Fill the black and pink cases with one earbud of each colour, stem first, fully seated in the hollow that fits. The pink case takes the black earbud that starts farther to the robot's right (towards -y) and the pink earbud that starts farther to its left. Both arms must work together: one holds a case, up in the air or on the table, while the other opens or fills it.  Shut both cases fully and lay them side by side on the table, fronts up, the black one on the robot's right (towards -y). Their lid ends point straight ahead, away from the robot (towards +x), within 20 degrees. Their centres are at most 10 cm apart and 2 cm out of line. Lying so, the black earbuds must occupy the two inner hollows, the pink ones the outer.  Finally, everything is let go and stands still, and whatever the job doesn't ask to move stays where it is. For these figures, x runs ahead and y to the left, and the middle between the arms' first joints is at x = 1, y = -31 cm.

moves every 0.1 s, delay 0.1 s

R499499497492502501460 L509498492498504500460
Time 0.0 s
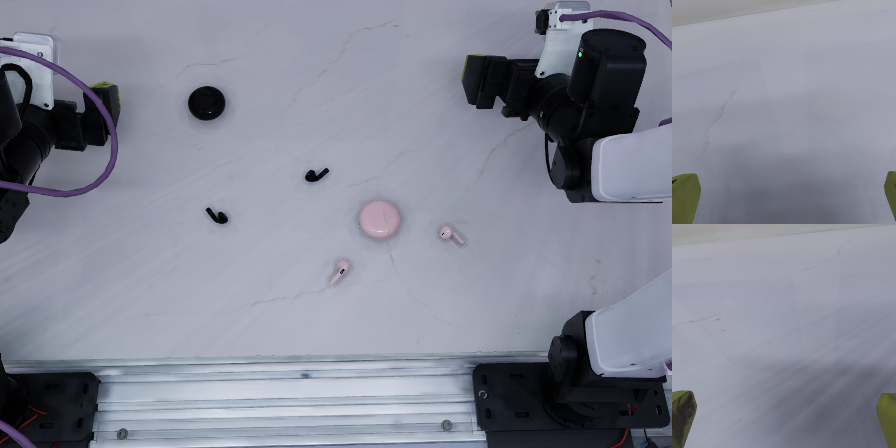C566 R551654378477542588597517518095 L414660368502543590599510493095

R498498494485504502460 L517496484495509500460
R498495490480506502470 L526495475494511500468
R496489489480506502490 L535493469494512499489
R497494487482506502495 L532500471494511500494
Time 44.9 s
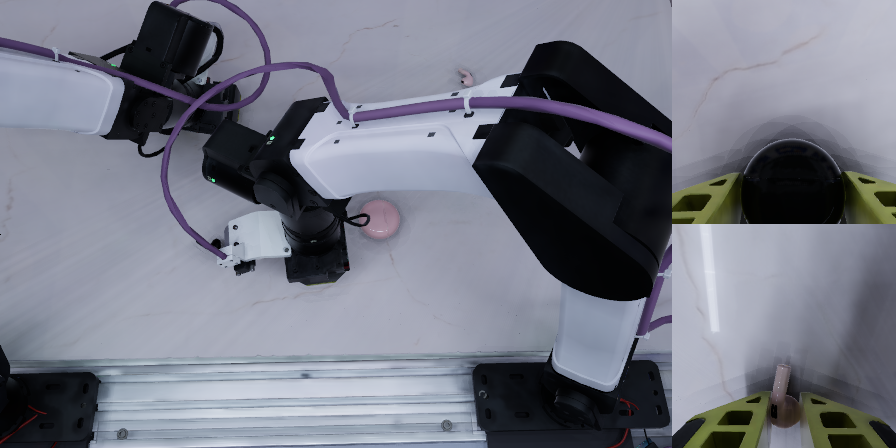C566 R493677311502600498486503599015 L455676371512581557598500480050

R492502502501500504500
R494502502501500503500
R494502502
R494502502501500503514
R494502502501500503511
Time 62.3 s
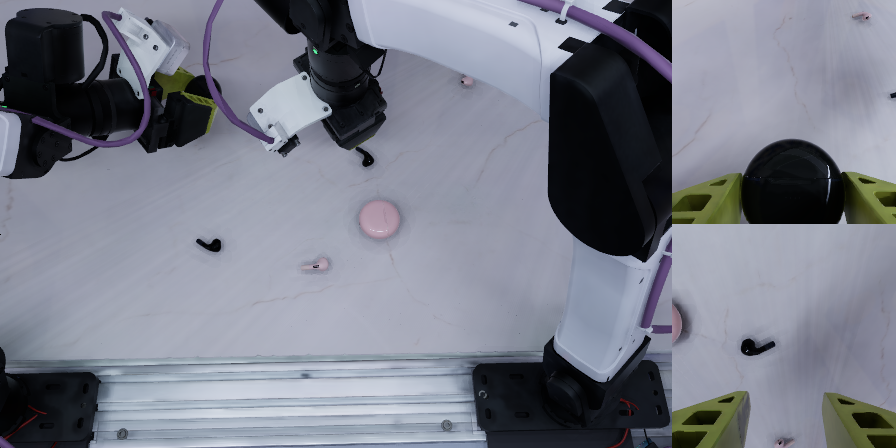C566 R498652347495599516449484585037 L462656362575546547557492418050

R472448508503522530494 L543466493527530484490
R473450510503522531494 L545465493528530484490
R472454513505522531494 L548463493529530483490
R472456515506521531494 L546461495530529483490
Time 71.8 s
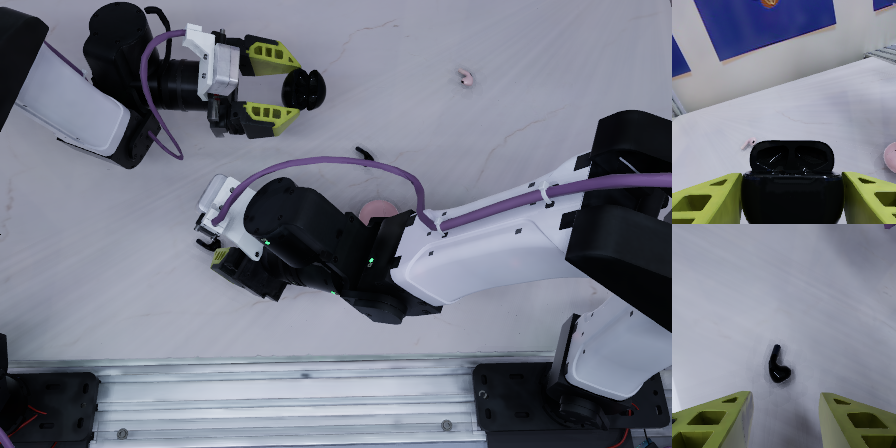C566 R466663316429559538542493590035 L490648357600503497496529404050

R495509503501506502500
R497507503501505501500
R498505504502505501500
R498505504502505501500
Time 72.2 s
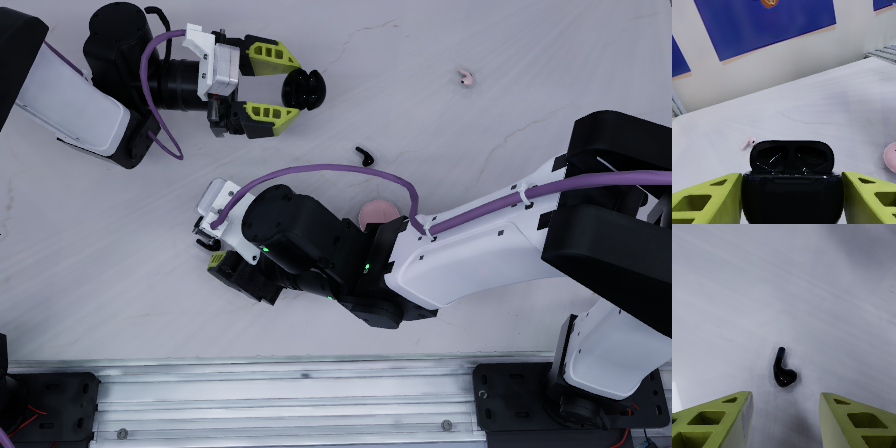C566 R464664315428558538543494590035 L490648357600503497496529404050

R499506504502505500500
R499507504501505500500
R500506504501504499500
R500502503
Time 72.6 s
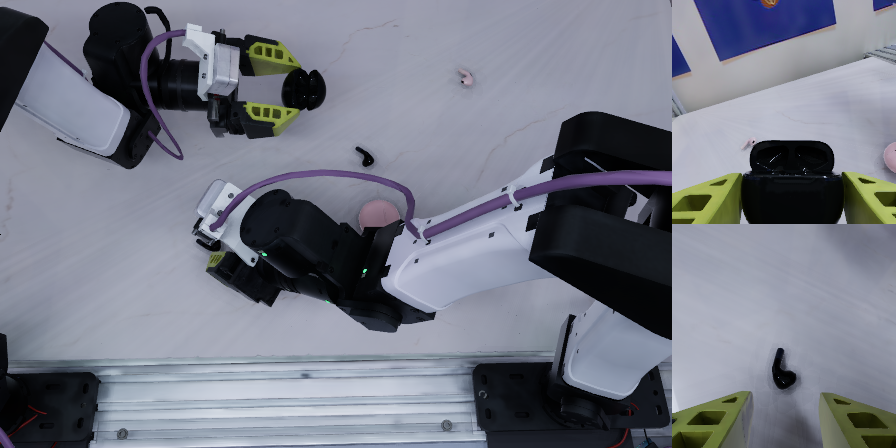C566 R464665316429558540545494589035 L490648357600503497496529404050

R499499502
R498499501
hold
hold
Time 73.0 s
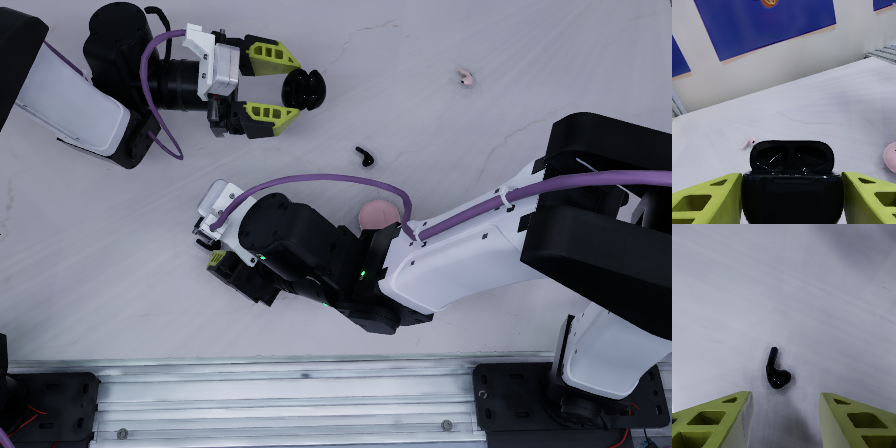C566 R464665316430558543547493588035 L490648357600503497496529404050

R499499500
R498498500
R498498500
R499498500
R498498500
R498498500
R498498500
R499498500
R499498500
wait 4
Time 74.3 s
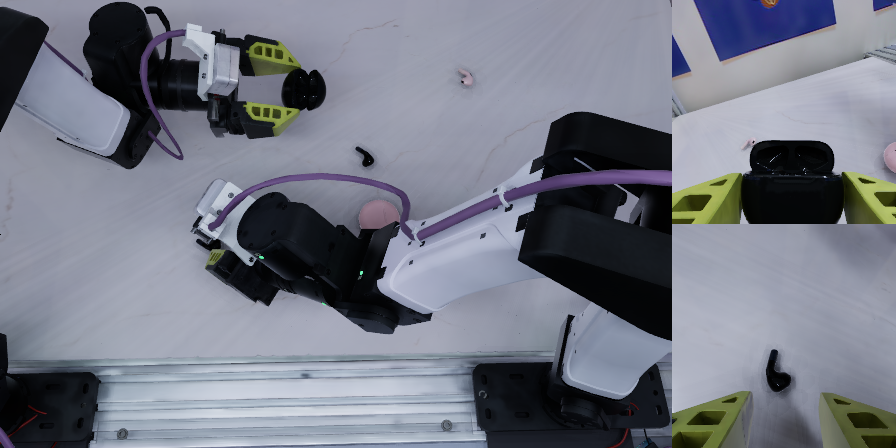C566 R464665317430557543548493588035 L490648357600503497496529404050

hold
R495506501
R491510503
R489513503
R491514503
R492510503
R491507504501499503500
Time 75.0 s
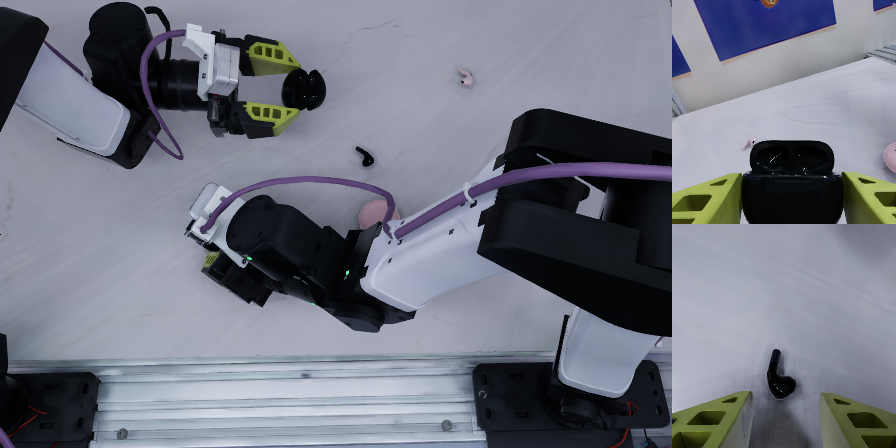C566 R462670317432560542547492588035 L490648357600503497496529404050

R491505504501499503500
R492503503501499503500
R493503503501499503500
R493505503501499503500
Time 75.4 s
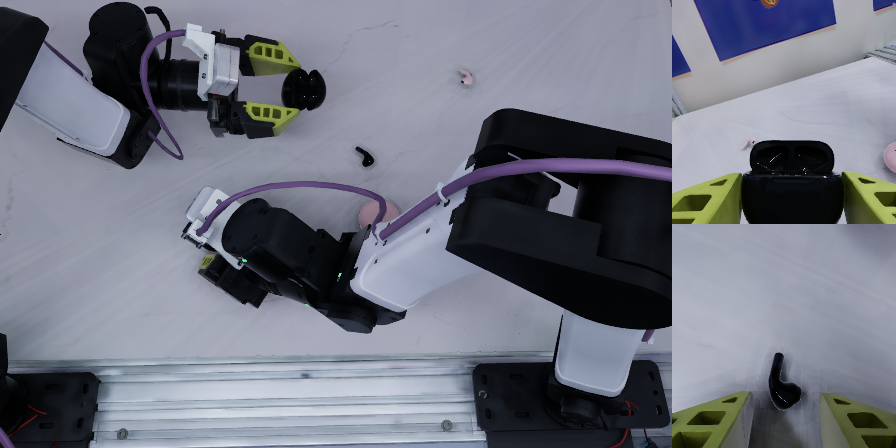C566 R461672318431559542547492588035 L490648357600503497496529404050

R494505503
R496503502
R496499502
R497499502
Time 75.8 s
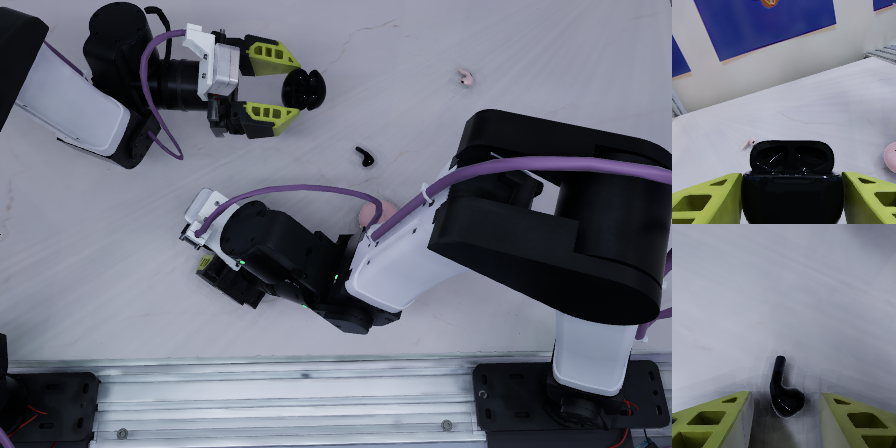C566 R460673318431559542547493588035 L490648357600503497496529404050

R497500502
R498500501
R498500501
hold
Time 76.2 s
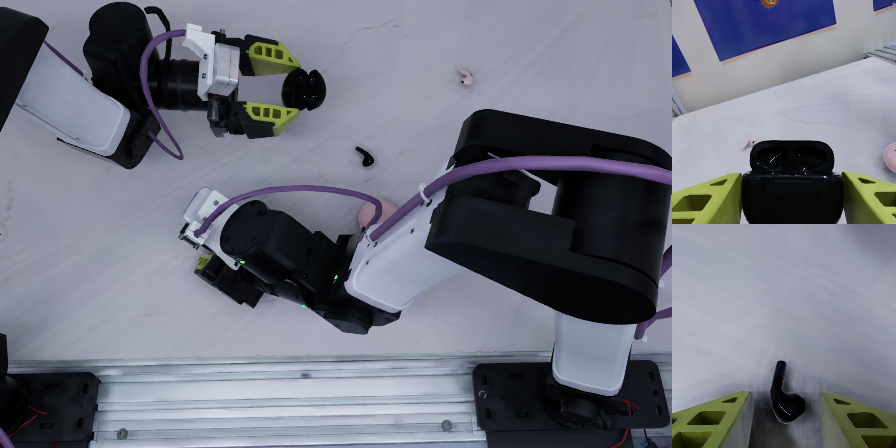C566 R459673318430557542547493588035 L490648357600503497496529404050

hold
hold
hold
hold
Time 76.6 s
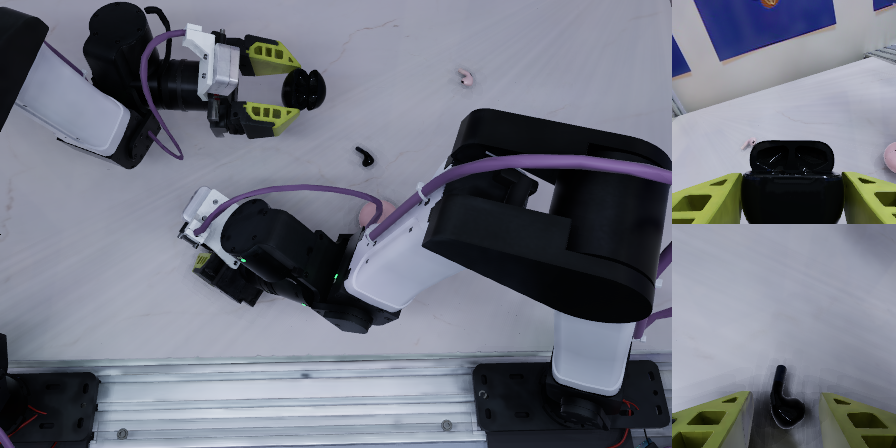C566 R459673318429557542547493588035 L490648357600503497496529404050

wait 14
R501501500500501500495
R501501500500501500495
R501501500500501500494
R501501500500500500494
R501501500500500500494
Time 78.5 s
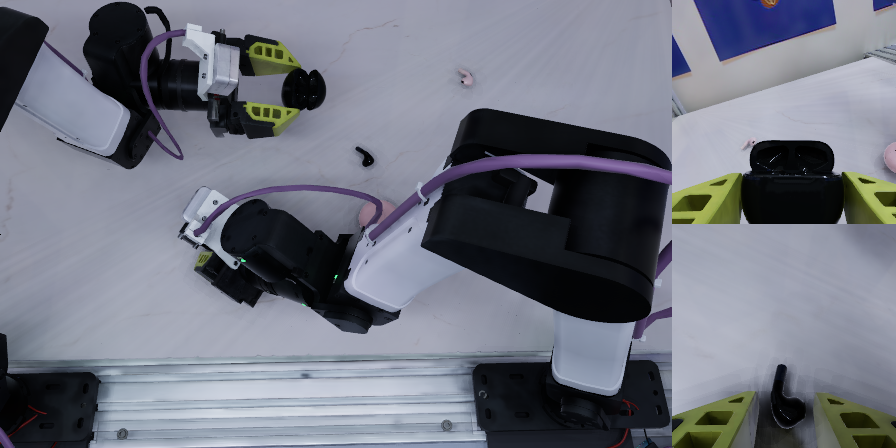C566 R459673318429557542547493588027 L490648357600503497496529404050

R500501500500500500494
R501500500500500500494
R500500500500500500494
R500499500500500500494
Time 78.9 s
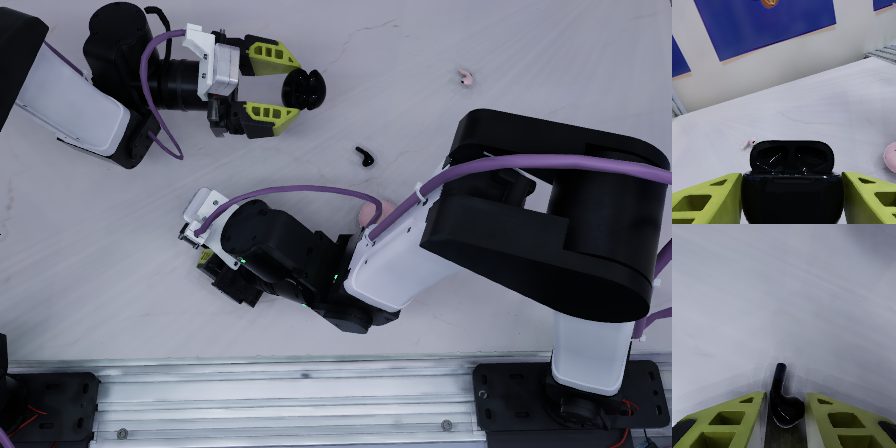C566 R459673318430557542547493588020 L490648357600503497496529404050

R500499500500500500494
R500499500500500500494
R500500500500500500495
R500499500500500500495
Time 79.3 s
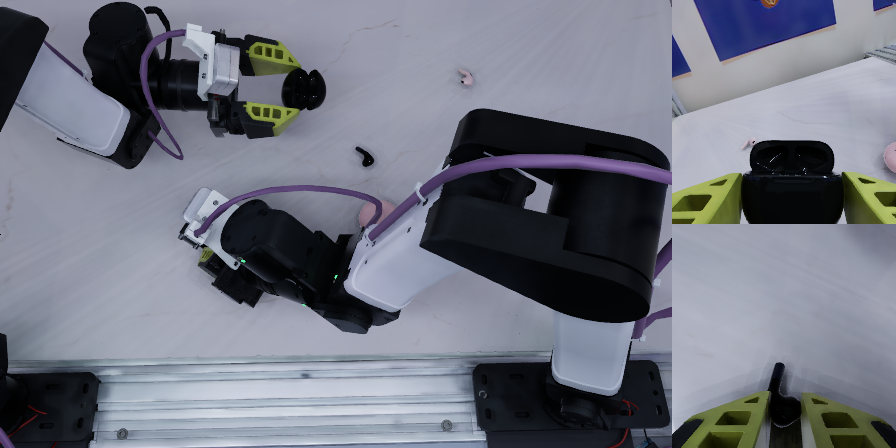C566 R459673318430557542547493588016 L490648357600503497496529404050

R500500500500500500507
hold
hold
hold
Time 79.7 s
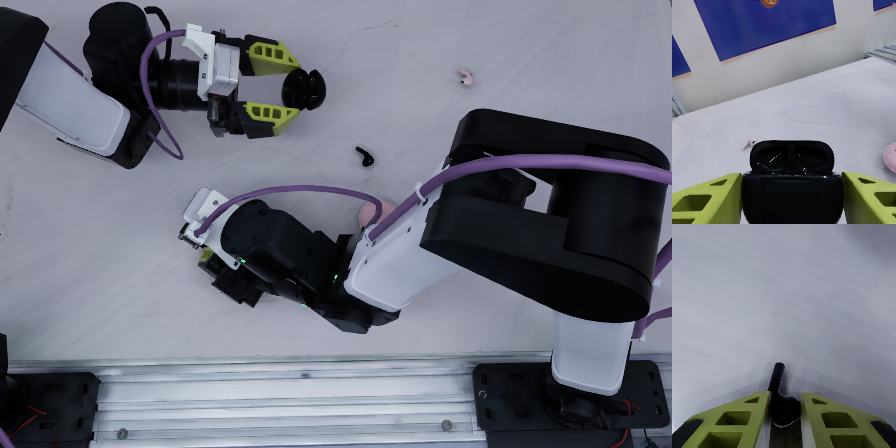C566 R459673318430557542547493588016 L490648357600503497496529404050

R502487502499499498500
R505474503498497496500
R511457508497495493500
R512441512497493493500
R517436515497492491500
R524442513496490488500
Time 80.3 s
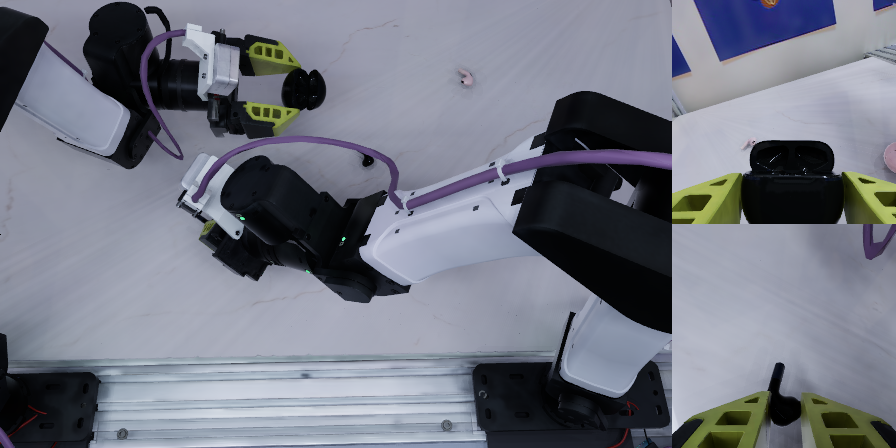C566 R461660323431560540545493589016 L490648357600503497496529404050

R534452512494488484500
R539457511493487482500
R543460513492486482500
R544460514492485483500
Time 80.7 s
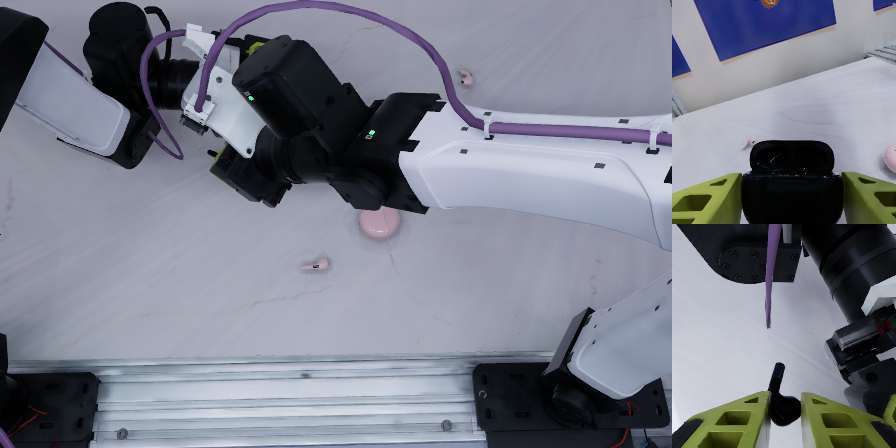C566 R469639335435568535539490591016 L490648357600503497496529404050

R543470512491485483500
R541480508491484484500
R537491505490484484500
R534510506488484483500
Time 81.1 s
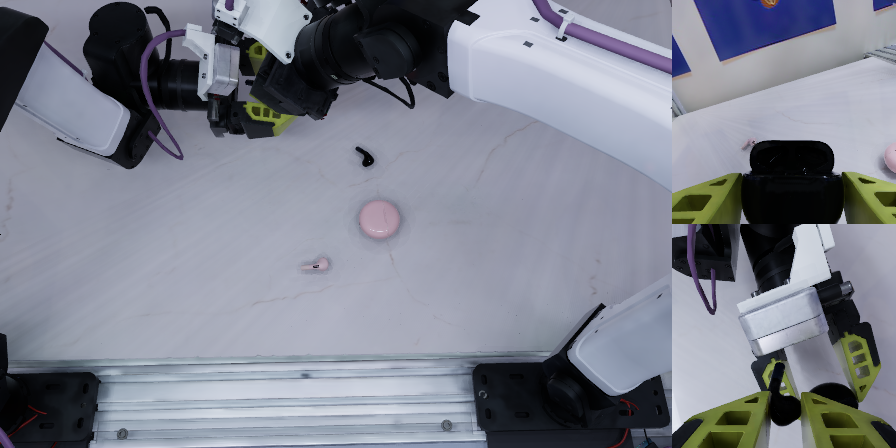C566 R481627347441575529531488594016 L490648357600503497496529404050

R531517507488485484500
R527518506489486486500
R520513500491487489500
R512512496492488492500
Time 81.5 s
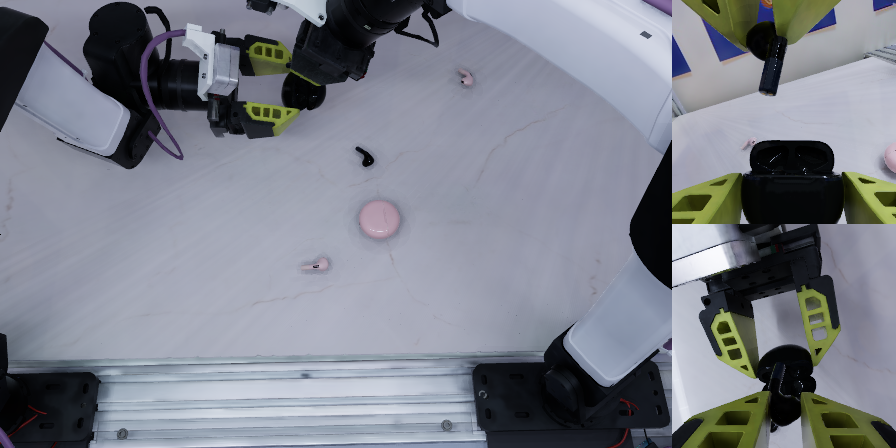C566 R488631354449584520523490597016 L490648357600503497496529404050

R506512493493490494500
R503513494493491495500
R502512494493493496500
R502509495494494496500
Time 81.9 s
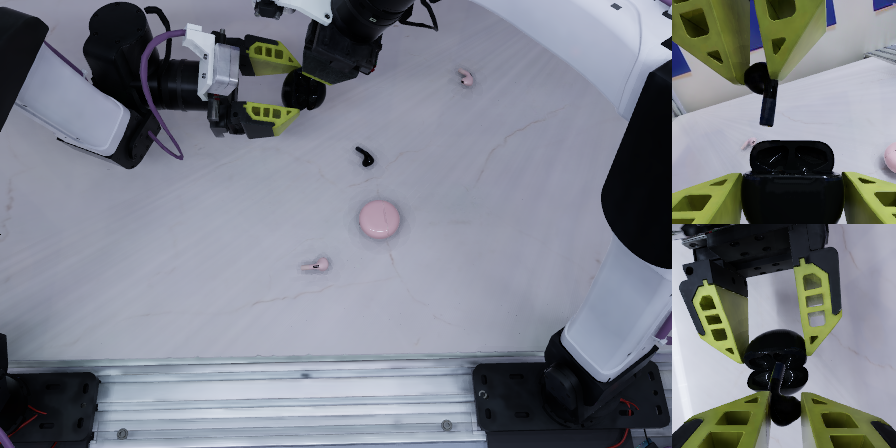C566 R490636355454588514515492599016 L490648357600503497496529404050

R502506495494495497500
R502506495494495497500
R502507496494496497500
R503507495494496497500
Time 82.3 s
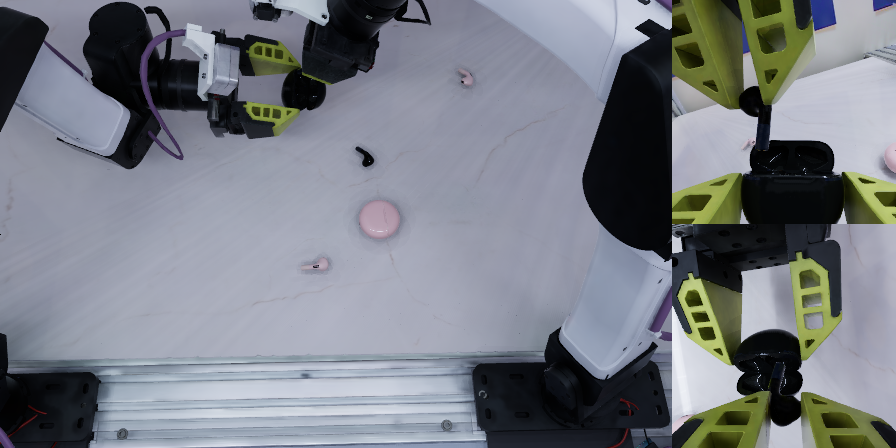C566 R490638357456589512512493599016 L490648357600503497496529404050

R503505493494497498500
R503502491495498498500
R503500491495498499500
R503500491495498499500
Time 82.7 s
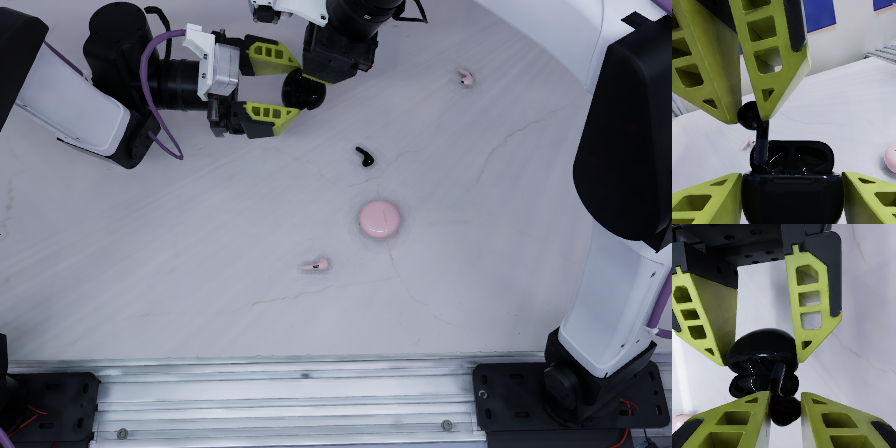C566 R490640358457589511510493599016 L490648357600503497496529404050

R503500490495498499500
R502500492496498499500
R501501493496499499500
R501501495
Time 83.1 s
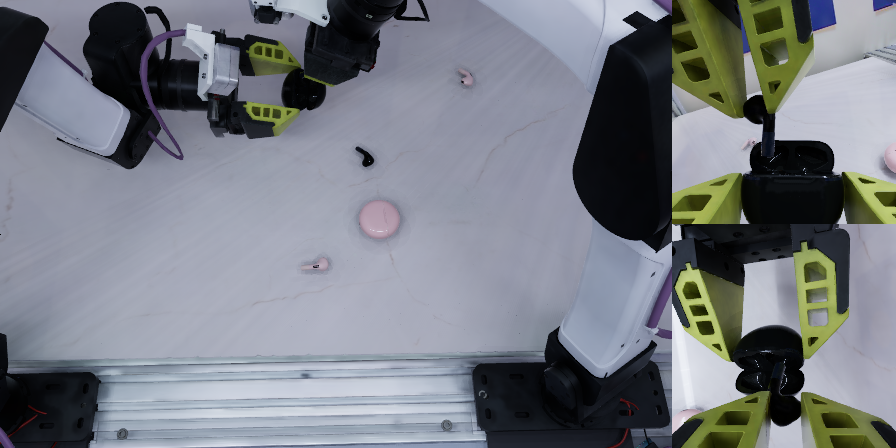C566 R490639356457590508509495599016 L490648357600503497496529404050

R500501497
hold
hold
hold
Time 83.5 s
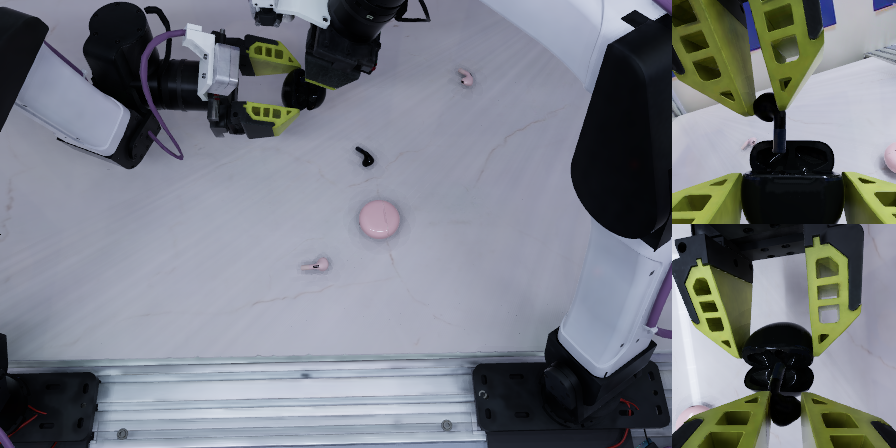C566 R491639355458590506509497600016 L490648357600503497496529404050

hold
R500501501501501501500
R501502501
R500504501
R500505501
R499506501
R498506501
R498507502
R497508502
R497509502
R496510502
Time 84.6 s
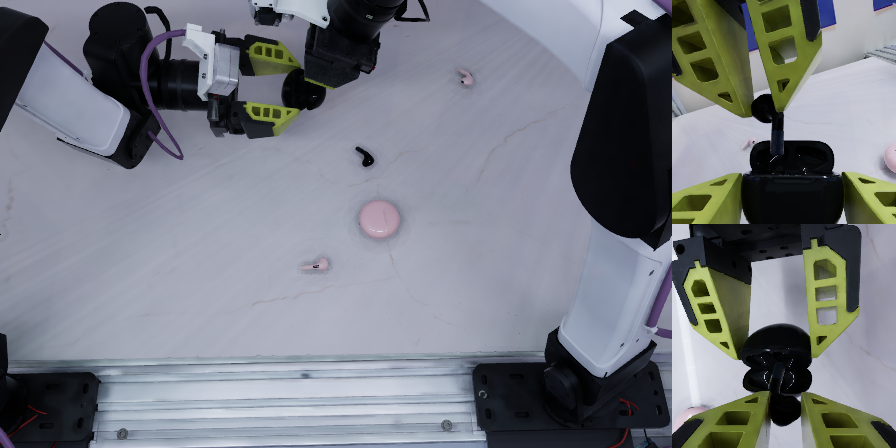C566 R490639356457590506509497600016 L490648357600503497496529404050

R496509501
R496509501
R497508501
R498508501
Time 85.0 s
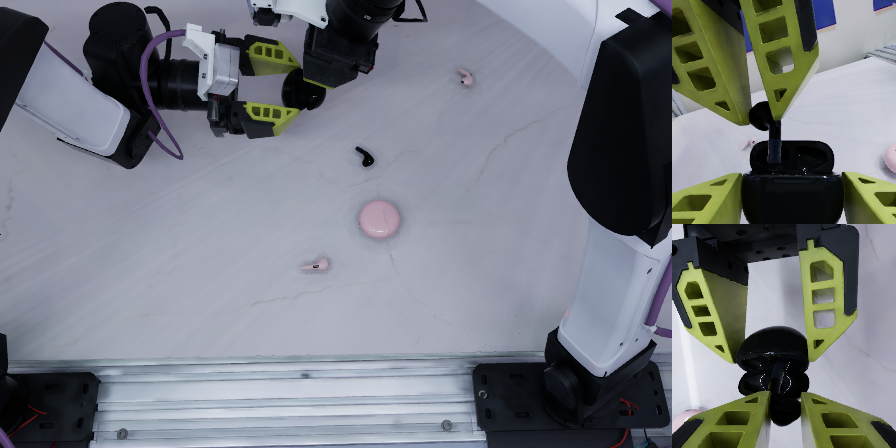C566 R490640356457590507509497600016 L490648357600503497496529404050

R498508500
R498508500
R499507500
R499504500
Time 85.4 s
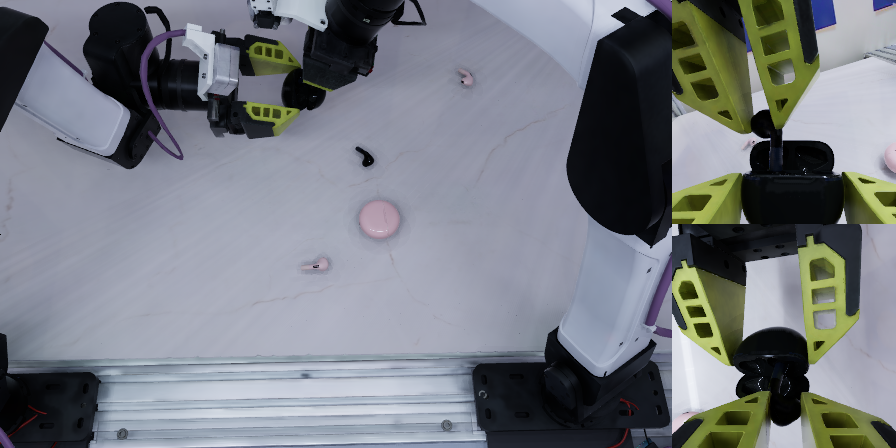C566 R490642356457590507509497600016 L490648357600503497496529404050

hold
hold
hold
hold
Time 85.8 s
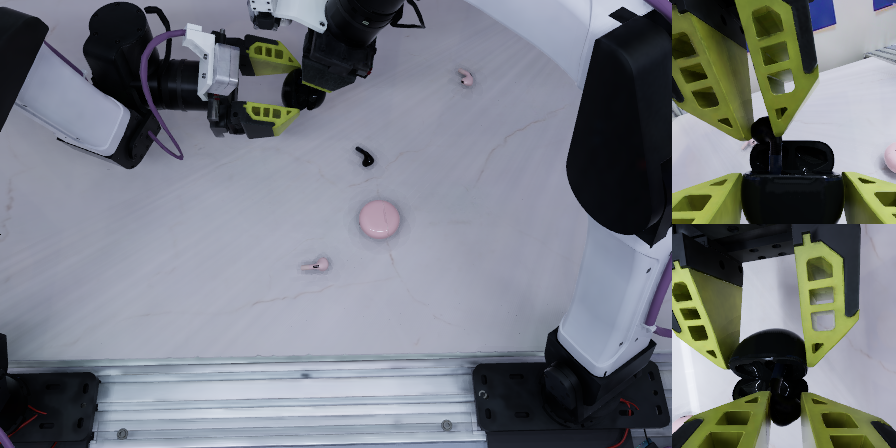C566 R490642357457590507510497599016 L490648357600503497496529404050

hold
R499499499500499501500
R499499498
R499499499
R498499499
R496497498
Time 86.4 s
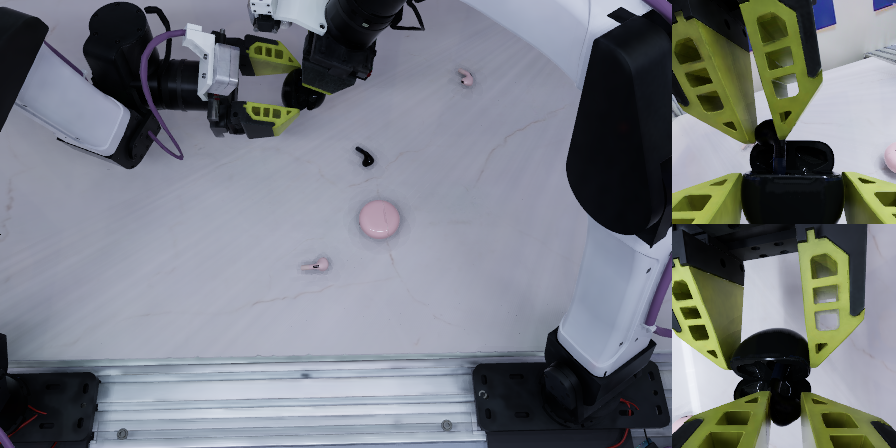C566 R490643356457590507510497599016 L490648357600503497496529404050

R494497495
R495497496
R497497497
R500496499
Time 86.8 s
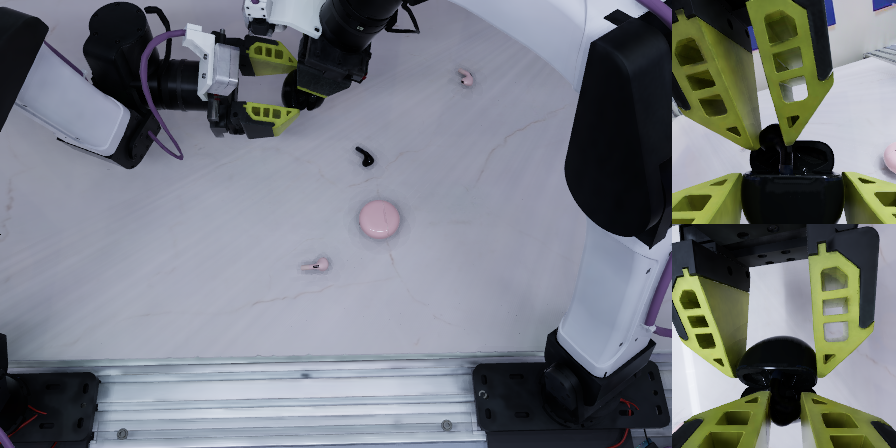C566 R488643355457590507509497600016 L490648357600503497496529404050

R500496499
R500496499
R500496499
R500497499
R499498499
R499498500
R498499500
R497500500
R497501501
R497502501
R497503502
R497505503
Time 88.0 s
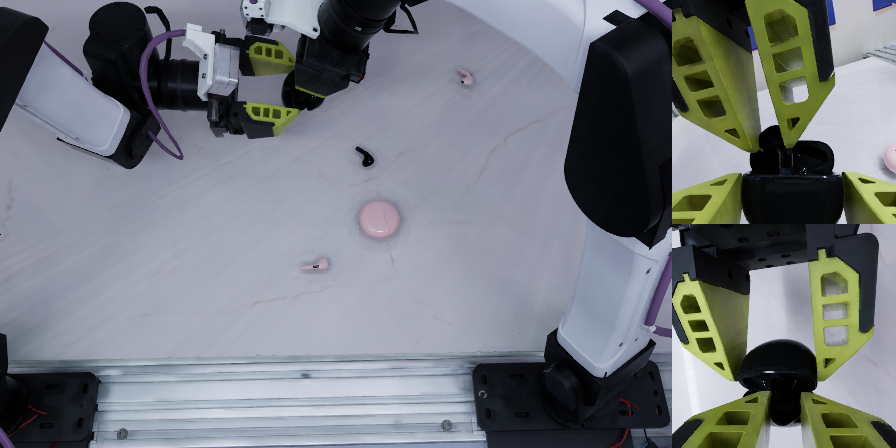C566 R488643356456590507510497600016 L490648357600503497496529404050

R496506503
R496506503
R496506503
R496506503
R497506503
R497504502
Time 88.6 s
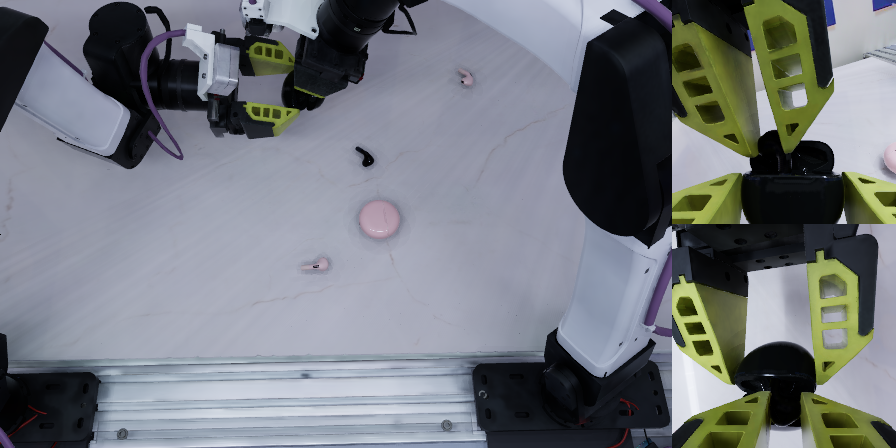C566 R487644356456590507509497600016 L490648357600503497496529404050

R499502501
hold
hold
hold
R501500500501500500514
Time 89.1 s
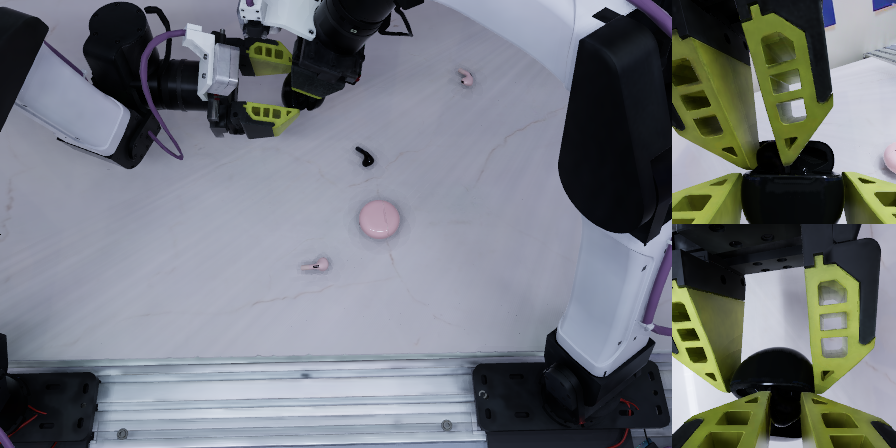C566 R487644356456590507509497600016 L490648357600503497496529404050

R500500500500500500505
hold
R501499502 L500499498
L500499498
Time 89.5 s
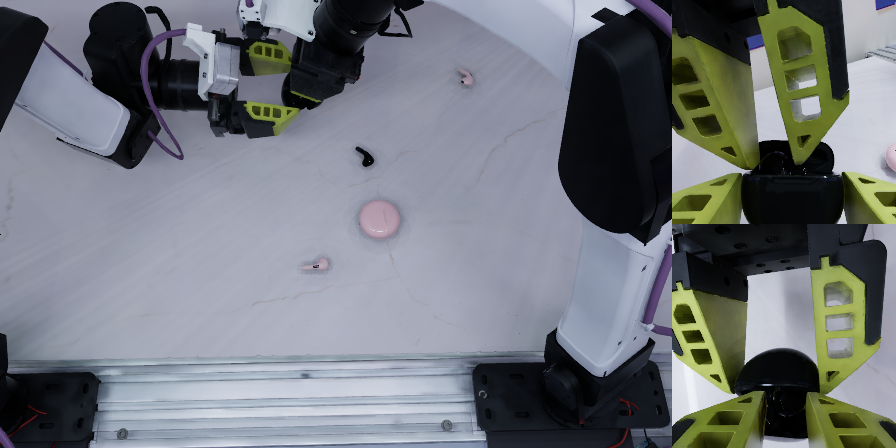C566 R486644356456589507509497600022 L490648357600503498497528404050

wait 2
R503498500
R504496500
R510490499
R515483498
R522479498503507502500
R528475500505515505500
R536477503507521507500
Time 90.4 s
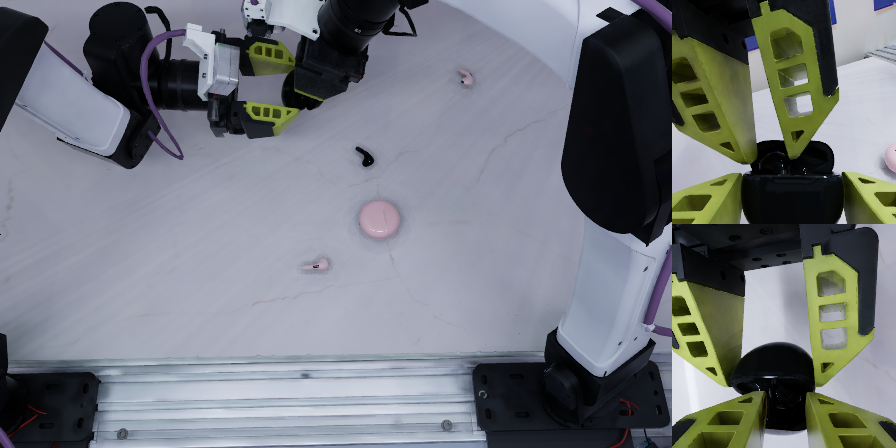C566 R488644356455589508511497599022 L490648357600503497496529404050

R541483509508526507500
R541491517510528507500
R539494523512528508500
R538495527514528509515
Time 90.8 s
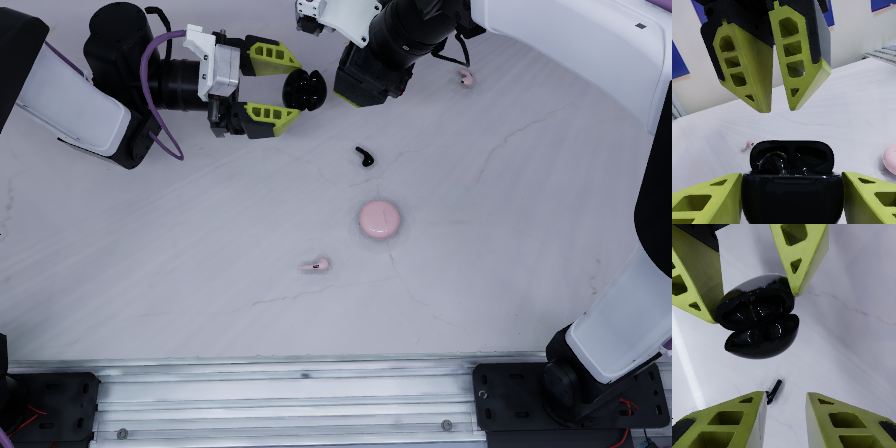C566 R501644355454587519534497594022 L490647356600503496496530405050

R539494530515529509515
R539495531516529509509
R538496532516529509500
R527490528515521507500
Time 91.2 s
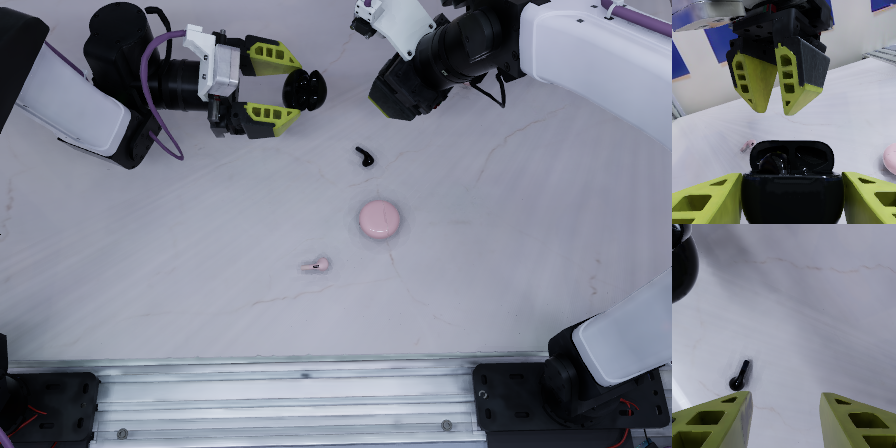C566 R514651361457582538561495579036 L490647356600503496496530405050

R527490529515521507500
R529490530516523507500
R526489525514519506500
R529492526514521506500
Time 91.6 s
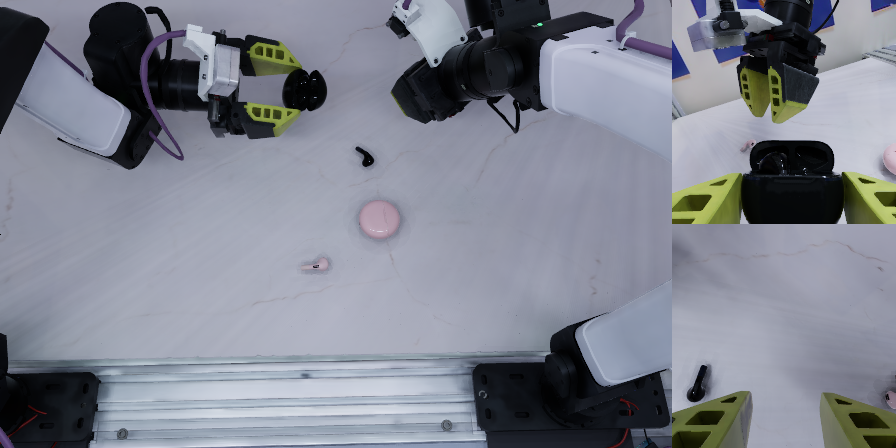C566 R521655365460578548573495568036 L490647356600503496496530405050

R531492529516523506500
R536499529516527507500
R537500529516527506500
R528494527515522505500
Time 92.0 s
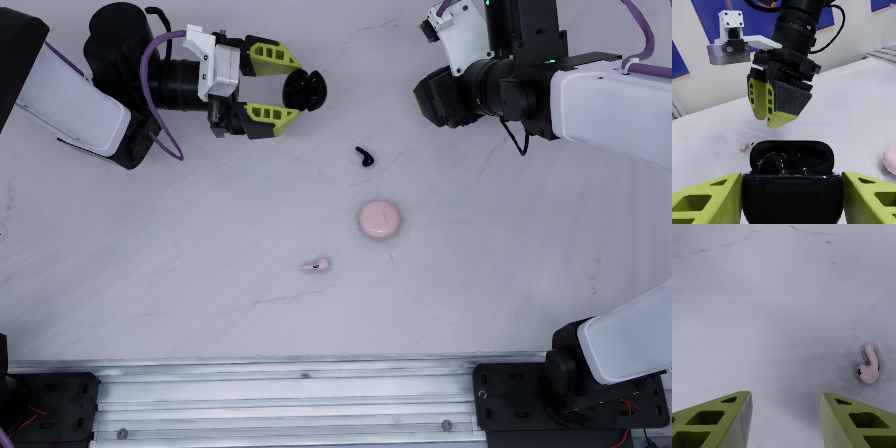C566 R529660369467573559586496552036 L490648356600503496496530405050

R524495526514521505500
R522496523513519504500
R522498521512519504500
R521497519511517503500
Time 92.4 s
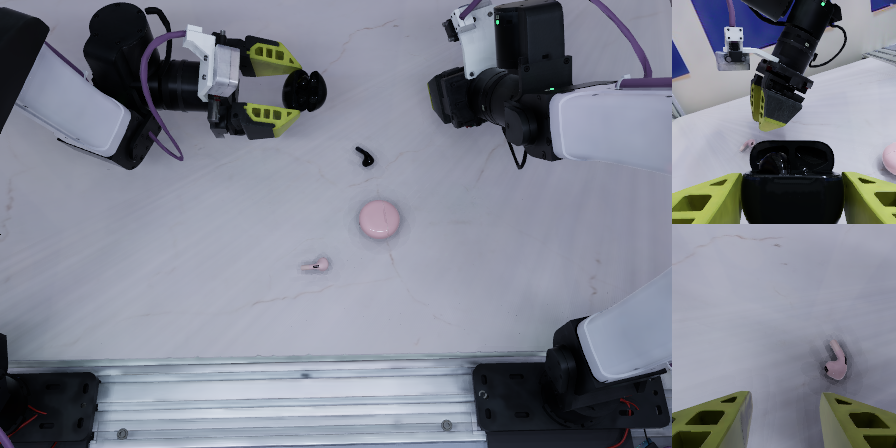C566 R534663373474568569593498537036 L490648356600503496496530405050

R517491517510513502500
R515490516510513501500
R514492514509513501500
R514497512508514501500
